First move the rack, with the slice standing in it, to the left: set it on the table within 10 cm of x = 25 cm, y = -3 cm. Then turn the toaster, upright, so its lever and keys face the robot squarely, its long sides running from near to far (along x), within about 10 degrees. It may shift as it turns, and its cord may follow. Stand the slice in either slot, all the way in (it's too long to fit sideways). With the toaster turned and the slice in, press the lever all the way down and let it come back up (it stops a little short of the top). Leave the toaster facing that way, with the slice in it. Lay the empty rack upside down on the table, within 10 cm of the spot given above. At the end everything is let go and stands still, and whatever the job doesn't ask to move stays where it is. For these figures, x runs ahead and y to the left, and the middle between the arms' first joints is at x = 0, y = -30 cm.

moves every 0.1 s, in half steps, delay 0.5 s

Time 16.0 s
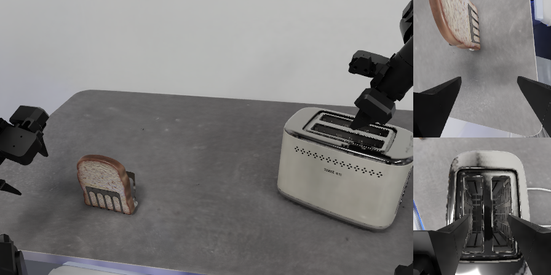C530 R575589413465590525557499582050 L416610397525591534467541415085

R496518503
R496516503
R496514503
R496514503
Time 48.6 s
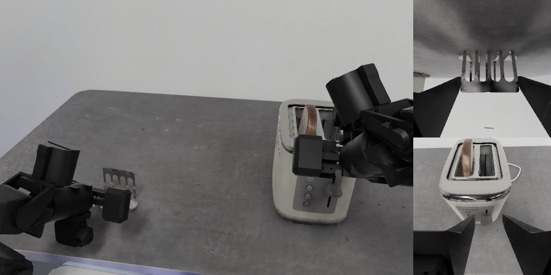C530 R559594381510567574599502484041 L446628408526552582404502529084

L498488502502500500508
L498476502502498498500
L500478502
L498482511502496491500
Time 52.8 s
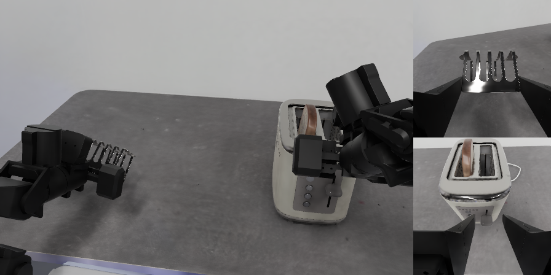C530 R559594381510567574599502484041 L444617419527535590595503470078

L494522481487500505500
L494522477485500505500
L494524477485500505500
L494526477483500505500
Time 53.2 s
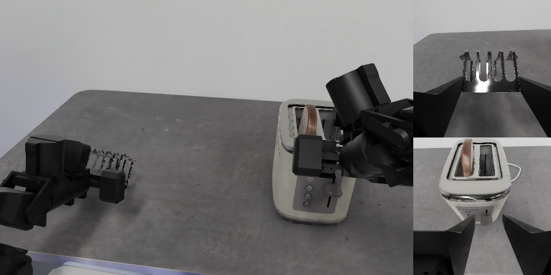C530 R559594381510567574599502484041 L444622419527535590596499471078

L494522481487502505500
L495524483486502503500
L495526483485500505500
L495530483483500505500
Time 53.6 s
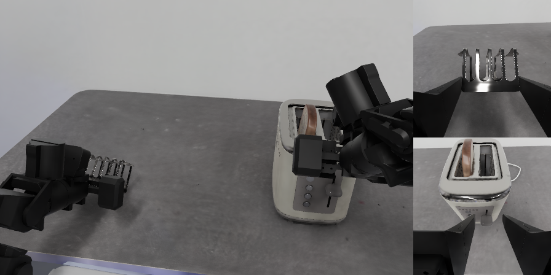C530 R559594381510567574599502484041 L443625416526541587596499472079

L497530482485500505500
L495528487485500505500
L498530488485500505500
L499520492490500502500
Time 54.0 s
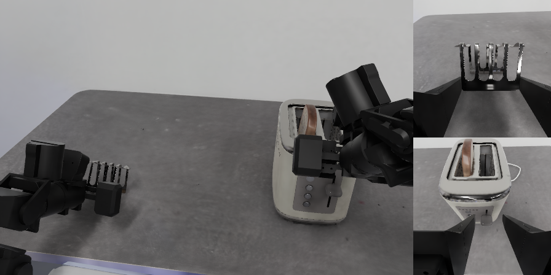C530 R559594381510567574599502484041 L442629413526549583596499471079

L499510496
L500506498498500500514
L500504498498500500508
L500504498498500500506
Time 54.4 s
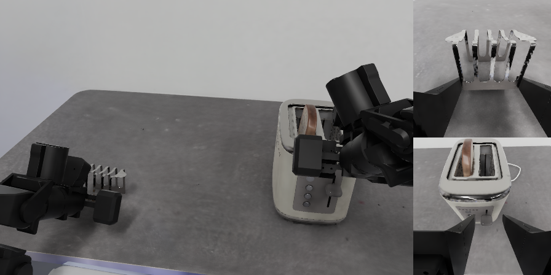C530 R559594381510567574599502484041 L441635410524559577596499471079

hold
hold
hold
L499492492496500501500
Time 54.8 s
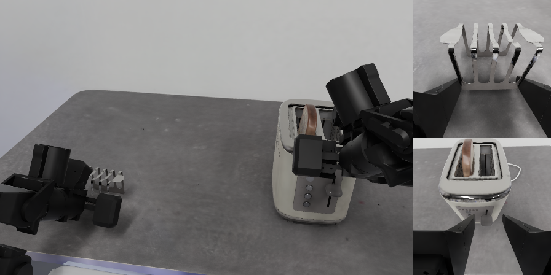C530 R559594381510567574599502484041 L441636409523562575596499472084

L495482485494500503500
L494476481494500503500
L494476481494500501500
L495480487
L496478489
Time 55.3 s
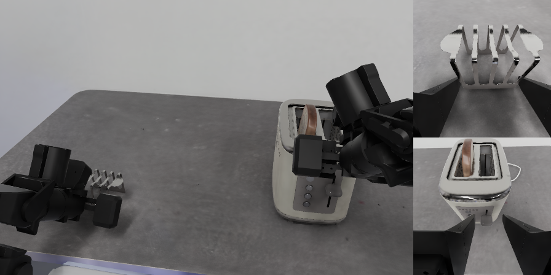C530 R559594381510567574599502484041 L441636409523562575596499472086

L496476489
L496472489
L498472488
L498472488
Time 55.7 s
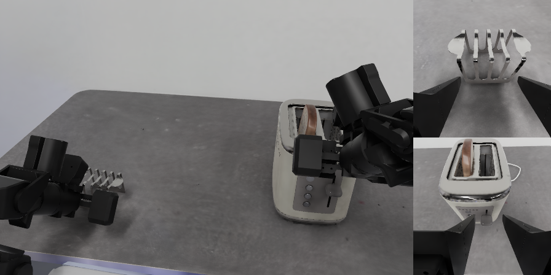C530 R559594381510567574599502484041 L440632405522566572596499472086

L497480492
L499492496
hold
hold
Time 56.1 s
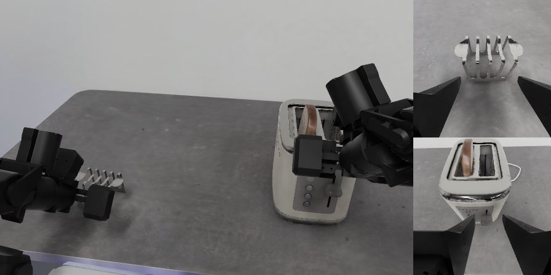C530 R559594381510567574599502484041 L439628403522566572596499472086

hold
hold
hold
hold
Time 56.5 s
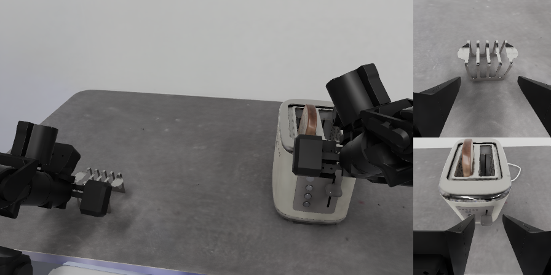C530 R559594381510567574599502484041 L439625402522566572596498472086

hold
hold
hold
hold
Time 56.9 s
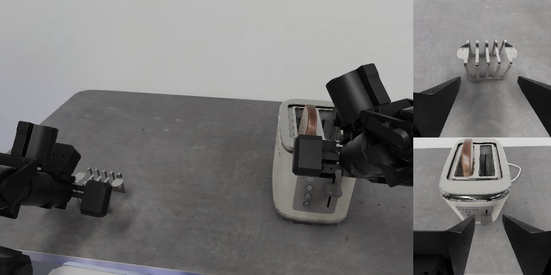C530 R559594381510567574599502484041 L439625402523566572596498471086

hold
hold
hold
hold
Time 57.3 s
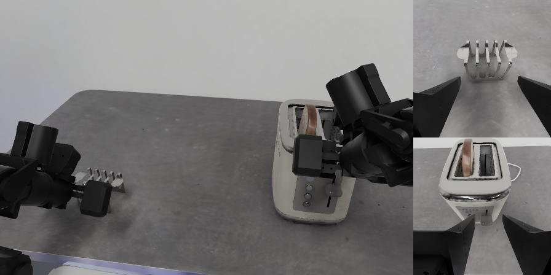C530 R559594381510567574599502484041 L439625402523566572596498472086

done
